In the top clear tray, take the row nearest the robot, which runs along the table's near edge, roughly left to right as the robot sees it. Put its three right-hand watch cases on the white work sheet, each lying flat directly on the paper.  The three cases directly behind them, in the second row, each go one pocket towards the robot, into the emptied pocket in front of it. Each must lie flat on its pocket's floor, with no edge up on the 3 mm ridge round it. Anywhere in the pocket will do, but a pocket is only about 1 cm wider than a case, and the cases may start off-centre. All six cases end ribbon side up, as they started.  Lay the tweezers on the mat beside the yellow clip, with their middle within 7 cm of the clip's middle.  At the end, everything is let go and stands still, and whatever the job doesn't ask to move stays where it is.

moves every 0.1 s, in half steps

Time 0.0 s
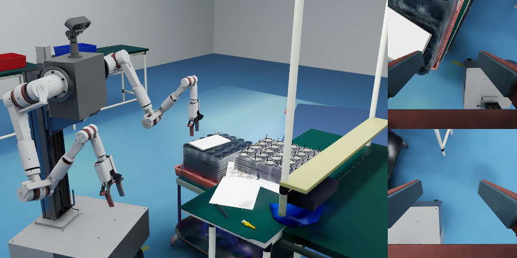C520 R425722632527596492467502406079e347710641 L504717817502600500466500406079e447696842 E500537

L498472492500492500500 B500500501
R501496496 L499444485500482500500
R501496496 L501416470499476498500
L496398457499470498500
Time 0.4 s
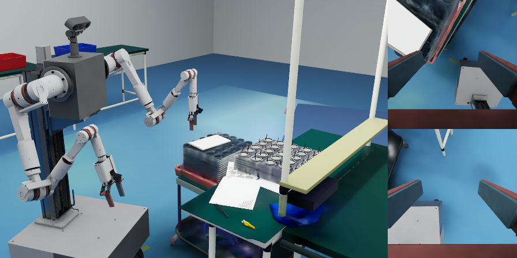C520 R425722632527596492467502406079e347710641 L502704813500600500481500402079e452691832 E500537

L492404435497468499500
L487420422499468498500
L482442407499470498500
L480462395497470499500
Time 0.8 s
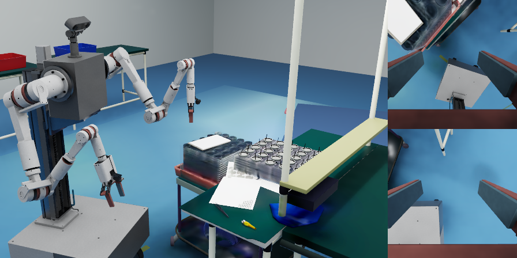C520 R425722632527596492467502406079e347710641 L498689795500600500506500400079e455682812 E500537

L479480404498474501500
L480490414500476500500
L487496435499480498500
L490496451499488498500e499494490
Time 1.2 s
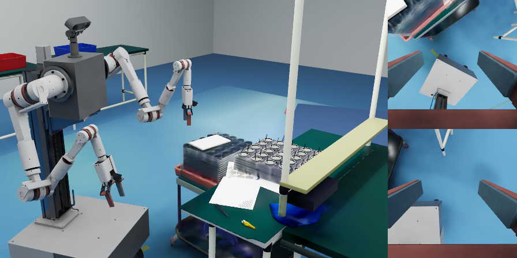C520 R425722632527596492467502406079e347710641 L494688778499600499522499402079e450678799 E500537

L496496476500494500500e509496508
L504498499
L505498503
L504498501
L504496501
L504496501
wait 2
B504498500
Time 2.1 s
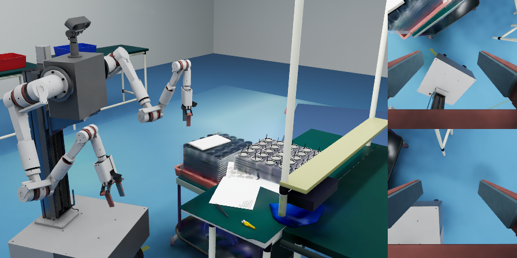C520 R425722632527596492467502406079e347710641 L494688777499600499523499403079e451678800 E500537

B509497500
B514495500
B517493500
B518492500
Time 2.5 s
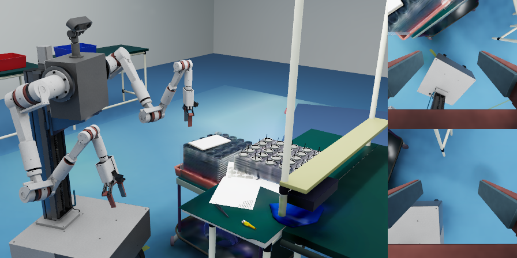C520 R428722630527596492467502406079e349710639 L496687775499600499523499403079e453678798 E500537

B518492500
B518492500
B519492500
B519492500
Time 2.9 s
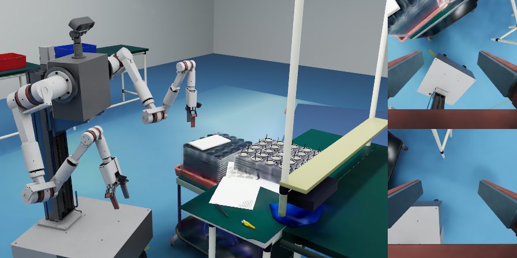C520 R431722627527596492467502406079e353710636 L500687772499600499523499403079e457678795 E500537

B519492500
B519492500
B518493500
B518493500
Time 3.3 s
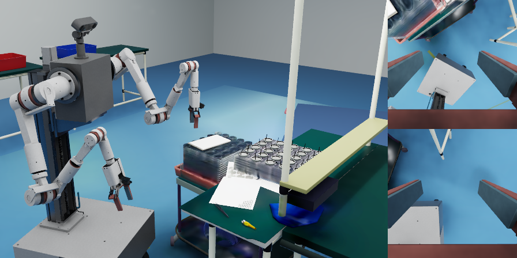C520 R435722624527596492467502406079e357710633 L504687769499600499523499403079e461678792 E500537

B518493500
B518492500
B519492500
B519492501
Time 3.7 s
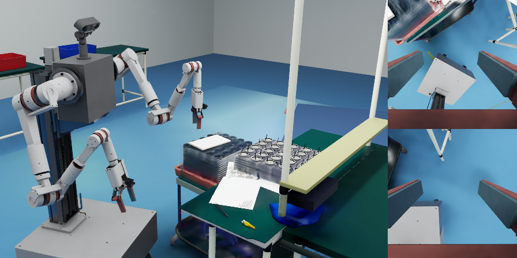C520 R439722621527596492467502406079e360710630 L507687766499600499523499403079e465678789 E500537

B519492500
B519492500
B518492500
B518492500
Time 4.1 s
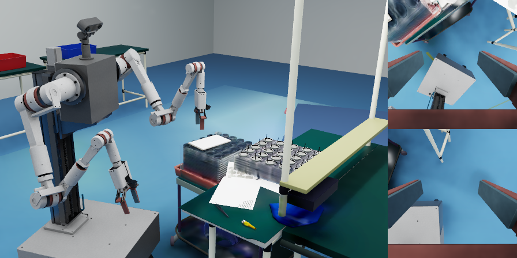C520 R442722618527596492467502406079e364710628 L511687763499600499523499403079e468678786 E500537

B518492500
B518492500
B519492500
B519492500
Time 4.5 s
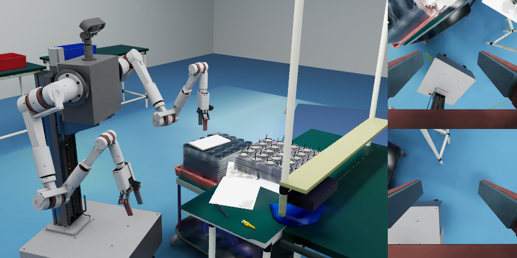C520 R447722615527596492467502406079e368710624 L515687760499600499523499403079e472678783 E500537

B519492500
B519492500
B518492500
B518492500
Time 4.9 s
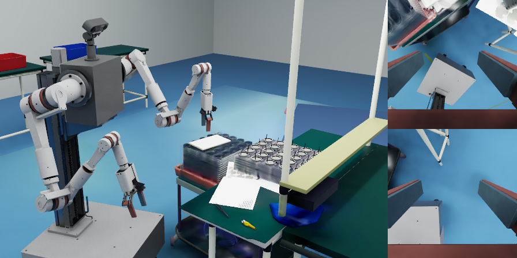C520 R451722612527596492467502406079e372710621 L519687757499600499523499403079e476678780 E500537

B518493500
B518493500
B519493500
B519492500
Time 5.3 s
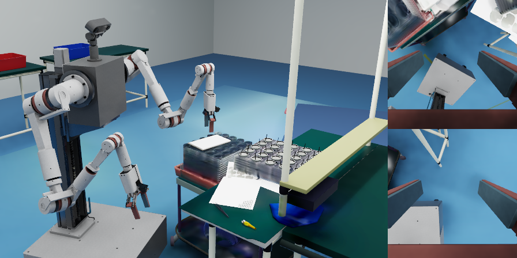C520 R454722609527596492467502406079e376710618 L523687754499600499523499403079e480678777 E500537

B519492500
B519492500
B518492500
B518492500
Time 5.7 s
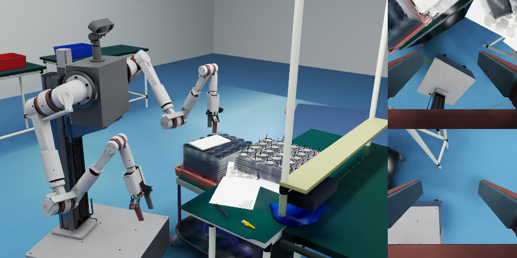C520 R458722606527596492467502406079e379710615 L526687751499600499523499403079e484678774 E500537

B518492500
B518492500
B519492500
B519492500
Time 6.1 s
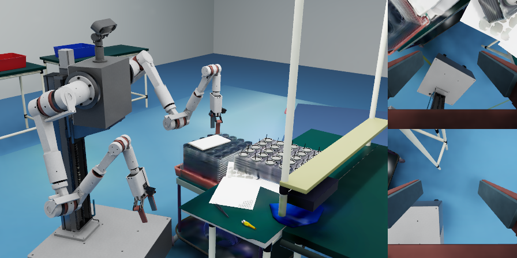C520 R462722603527596492467502406079e383710612 L530687748499600499523499403079e488678771 E500537

B519492500
B518492500
B518492500
B518492500
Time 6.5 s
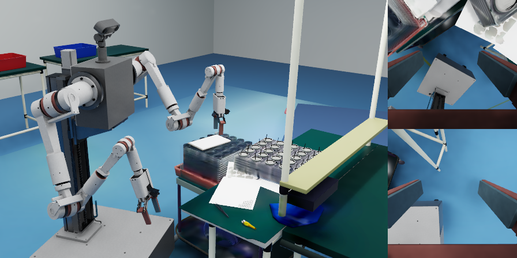C520 R466722600527596492467502406079e387710609 L534687745499600499523499403079e491678768 E500537

B518493500
B519493500
B519492500
B519492500
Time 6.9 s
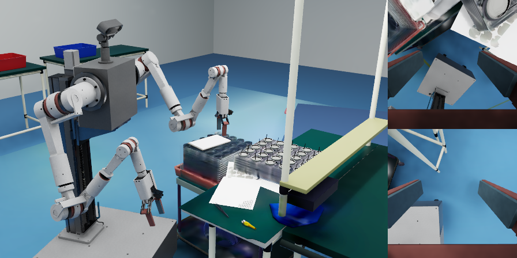C520 R470722597527596492467502406079e391710606 L538687742499600499523499403079e495678765 E500537

B519492500
B518492500
B518492500
B518492500
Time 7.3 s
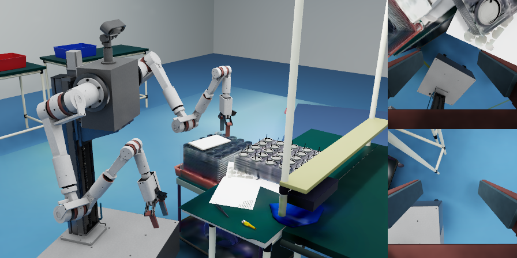C520 R473722594527596492467502406079e395710603 L542687738499600499523499403079e499678761 E500537

B518492500
B519492500
B519492500
B519492500
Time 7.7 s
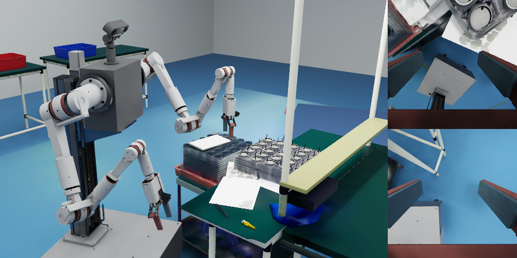C520 R477722590527596492467502406079e398710600 L545687735499600499523499403079e503678758 E500537

B518492500
B518493500
B518493500
B518493500
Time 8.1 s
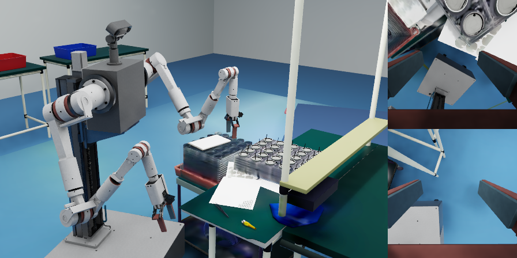C520 R480722588527596492467502406079e402710597 L549687733499600499523499403079e506678756 E500537

B519492500
B519492500
B519492500
B519492500
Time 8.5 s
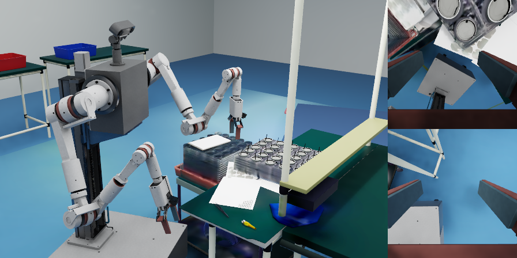C520 R485722584527596492467502406079e406710594 L553687729499600499523499403079e510678752 E500537

B518492500
B518492500
B518492500
B518492500
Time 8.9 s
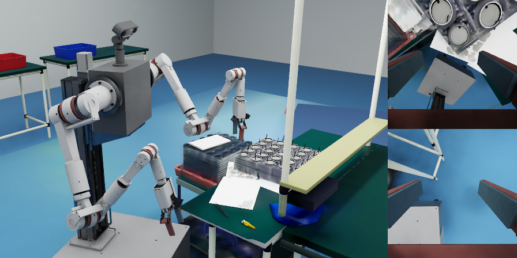C520 R488722581527596492467502406079e410710591 L557687726499600499523499403079e514678749 E500537

B518492500
B519492500
B514494500
B509496500
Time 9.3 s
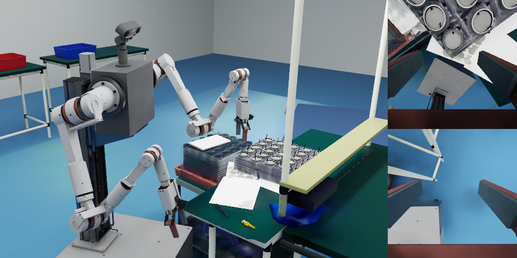C520 R492722579527596492467502406079e413710588 L560687724499600499523499403079e517678747 E500537

B505497500
hold
hold
hold
L511516503500498500481
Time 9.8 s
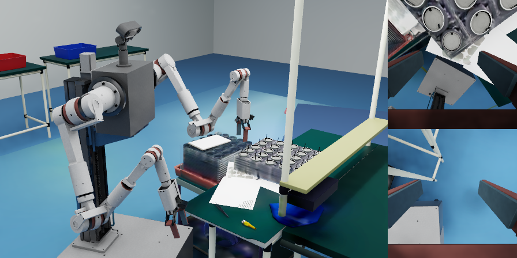C520 R492722578527596492467502406079e414710587 L561688723500600499524499403076e518679747 E500537

L522534503500498500481
L514538504502498499487
L503536501e504522539
L498528501e509518539
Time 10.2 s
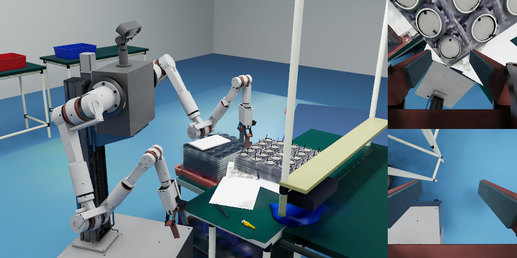C520 R492722578527596492467502406079e414710587 L564695723500600500525500403059e518682752 E500537

L502520506
L501510502
hold
hold
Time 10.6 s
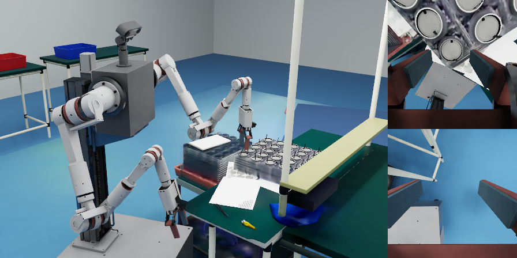C520 R492722578527596492467502406079e414710587 L564697724500600500525500403059e518684754 E500537

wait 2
L499518498498502501500
L497538497
L496540501
L498532501e502516533
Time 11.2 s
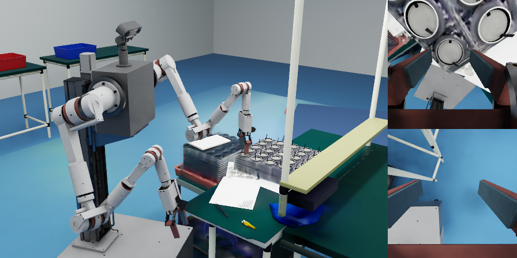C520 R492722578527596492467502406079e414710587 L563704723499600499524499403059e516687757 E500537

L501522502e509508533
L502516506
L501508502
hold
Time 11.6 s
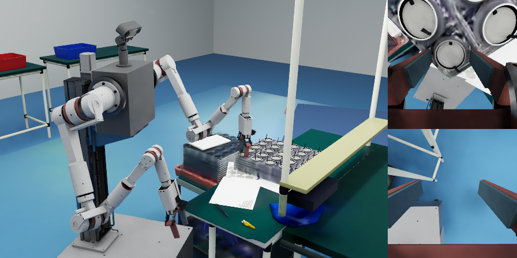C520 R492722578527596492467502406079e414710587 L564707723500600499524499403059e517688761 E500537

hold
hold
L500500500500500500469
L500500500500500500469
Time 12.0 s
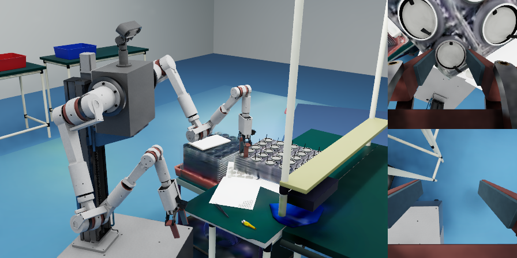C520 R492722578527596492467502406079e414710587 L564707723500600499524499403048e517688761 E500537

L500500500500500500480
L500500500500500500482
L500500500500500500482
L500500500500500500482
L500466500
L500434500
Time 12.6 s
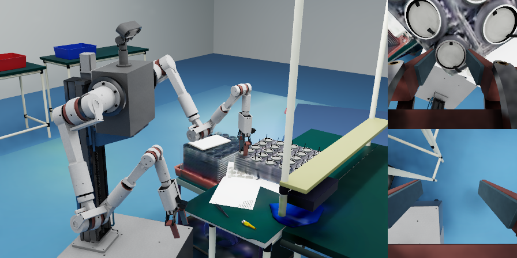C520 R492722578527596492467502406079e414710587 L563705724499600500524500403047e517687760 E500537

L503432497
L501442497
L501468497e522480503
L501492497e514492512
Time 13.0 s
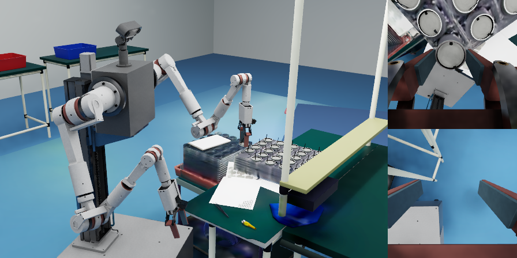C520 R492722578527596492467502406079e414710587 L563693723499600499524499403047e523681756 E500537

hold
hold
hold
L487500466
L474500435
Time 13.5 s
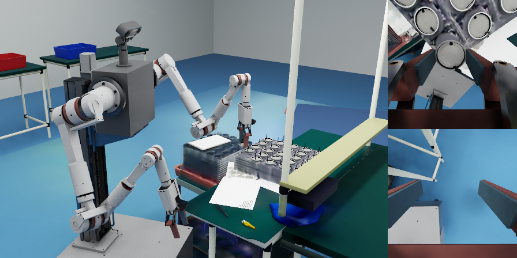C520 R492722578527596492467502406079e414710587 L562693719500600499525499403047e522680754 E500537

L462498401
L454498378e486476444
L449498369e491468446
L451498375
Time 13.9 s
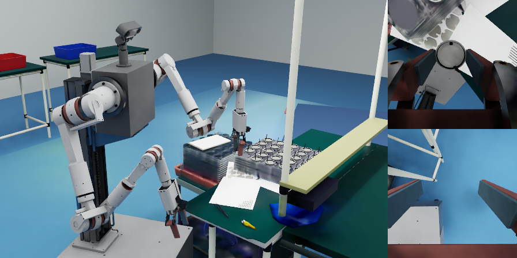C520 R493722578527596492467502406079e414710587 L552693693499600499525499403047e519675743 E500537

L450498371
L450496371
L451502375e542430480
L457508381e551412483
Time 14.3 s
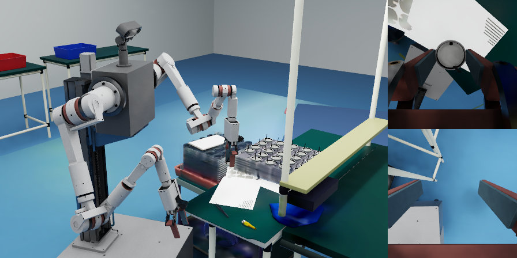C520 R493722578527596492467502406079e414710587 L541694664498600498524498403047e520664733 E500537

L467530404
L473552425
L480580450e504482492
L490594470e493508498
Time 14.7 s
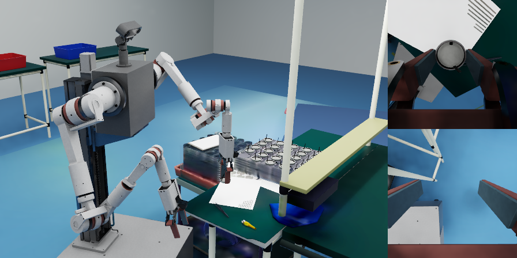C520 R493722578527596492467502406079e414710587 L535707648500600498524498403047e523656731 E500537

L494588487
L496580501
L498554501
L499532503
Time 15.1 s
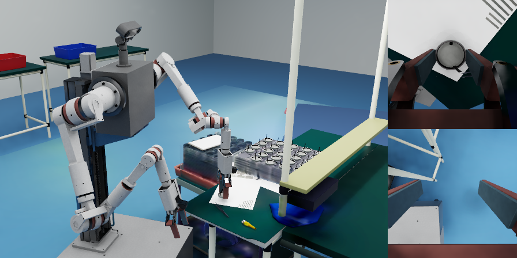C520 R493722578527596492467502406079e414710587 L534721648499600499524499403047e521661732 E500537

L501520502
L500516500
L500510500e488508495
Le490506495
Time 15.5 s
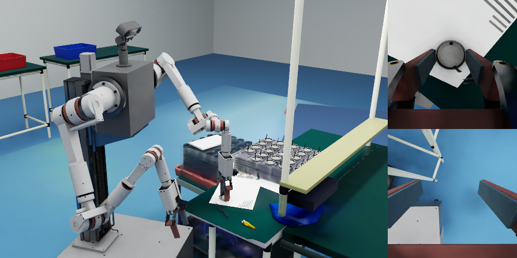C520 R493722578527596492467502406079e414710587 L536724648500600499525499403047e520663732 E500537

hold
hold
L499500498501500502514
L500500500501500502513
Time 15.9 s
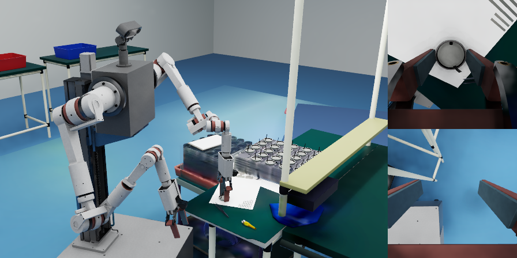C520 R493722578527596492467502406079e414710587 L535725648499600500525500403053e520663732 E500537

L500498500500500500510
hold
hold
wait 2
L500466500
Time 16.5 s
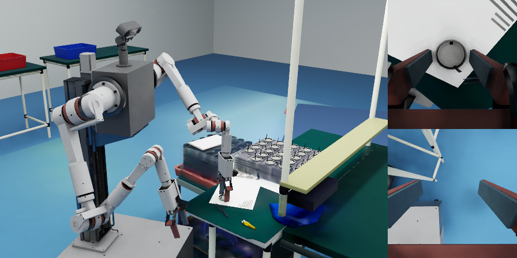C520 R493722578527596492467502406079e414710587 L535725648499600500525500403058e520663732 E500537

L500430500
L502398499
L503376503
L513388521
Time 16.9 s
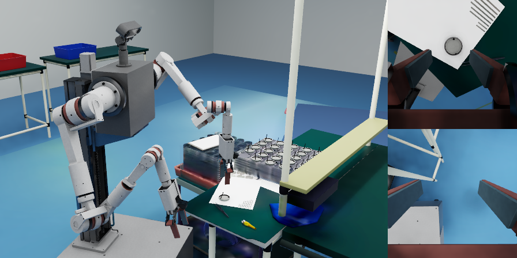C520 R493722578527596492467502406079e414710587 L535701650499600500524500403058e525653731 E500537

L522406541
L533436569
L542462590
L550482608
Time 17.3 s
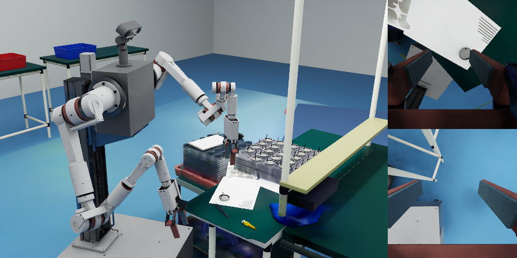C520 R492722578527596492467502406079e414710587 L542689666499600500524500403058e533652740 E500537

L554498619e547528598
L555502623e542528604
L555500625
L555502625
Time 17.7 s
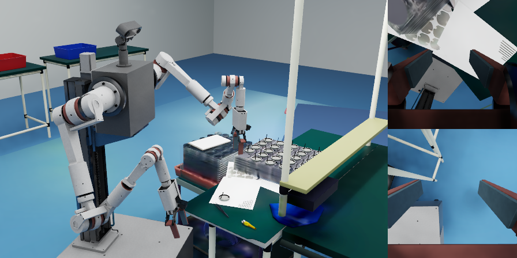C520 R492722578527596492467502406079e414710587 L554688692499600499524500403058e541658762 E500537

L555502623
L553500624
L555500625
L550502616e500518584
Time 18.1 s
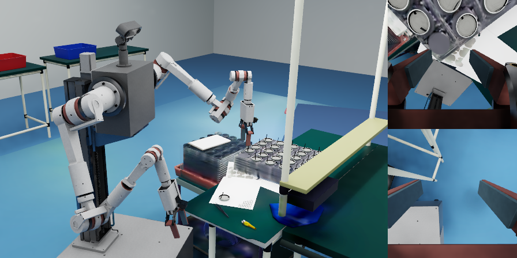C520 R492722578527596492467502406079e414710587 L565689719499600500524500403058e545661784 E500537

L545502607e497516575
L534510579
L526518561
L514530536
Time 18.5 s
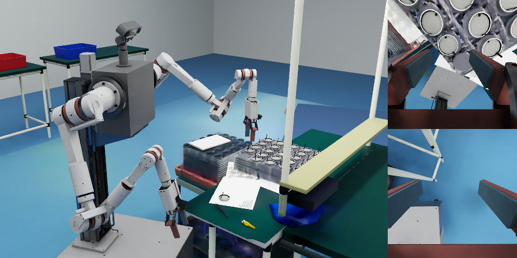C520 R493722578527596492467502406079e414710587 L572691735499600499524500403058e544664796 E500537

L506538517
L500530506
L501520502
L500510500
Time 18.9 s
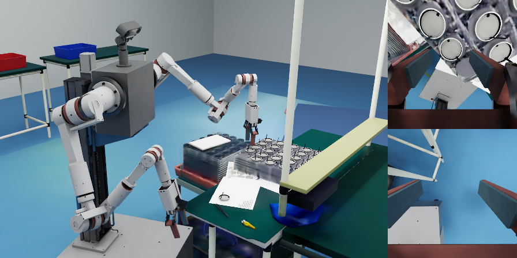C520 R493722578527596492467502406079e414710587 L572697736499600499525499403058e542667799 E500537

hold
hold
hold
L500520500
L501540497
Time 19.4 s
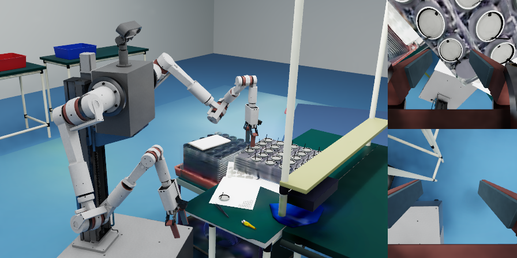C520 R493722578527596492467502406079e414710587 L573700735499600499524499403058e541668800 E500537

L500538500
L498530501
L498522501
L498516501
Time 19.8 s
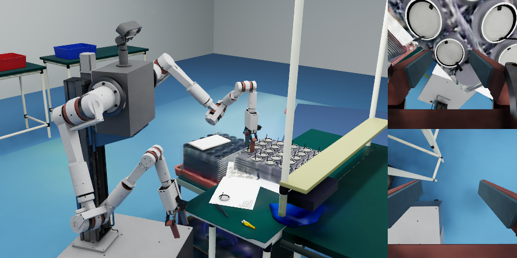C520 R493722578527596492467502406079e414710587 L572706735499600499524499403058e539671801 E500537

L501508502
hold
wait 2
L500502500
L500504500
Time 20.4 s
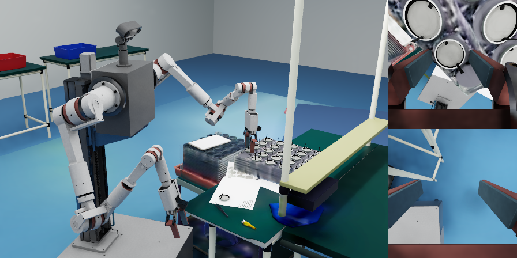C520 R493722578527596492467502406079e414710587 L572706736499600499524499403058e539671802 E500537

hold
hold
L500500500502500499470
L500500500502500499470
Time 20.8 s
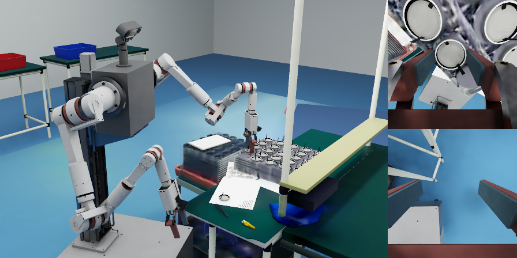C520 R493722578527596492467502406079e414710587 L573707736500600499524500403048e539671802 E500537

L499498498499500498481
L500500500500500500482
L500500500500500500482
L500500500500500500482
L500468500
L500434500
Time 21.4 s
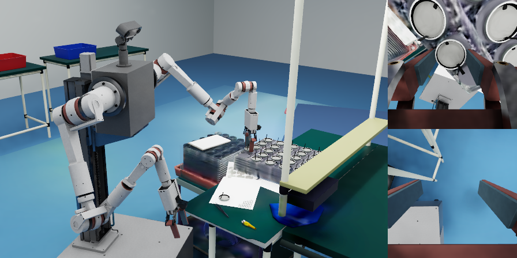C520 R493722578527596492467502406079e414710587 L572703737499600501524501403047e540670801 E500537

L504434499
L503440497
L501468497
L501492497
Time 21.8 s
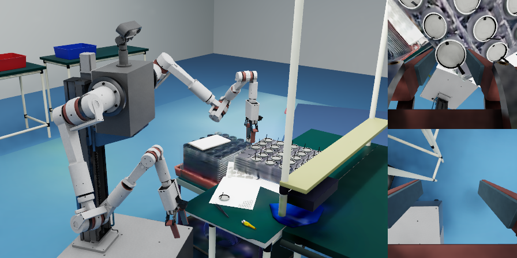C520 R493722578527596492467502406079e414710587 L573693736500600500525500403047e543665798 E500537

hold
hold
L490500470
L480500439
L472500408
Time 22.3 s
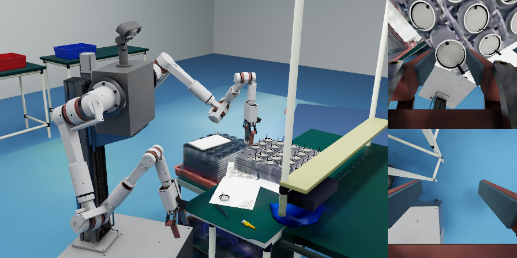C520 R493722578527596492467502406079e414710587 L570693727499600500525500403047e543665790 E500537

L465498385
L462498376
L462498376e481494389
L459496374e476490388
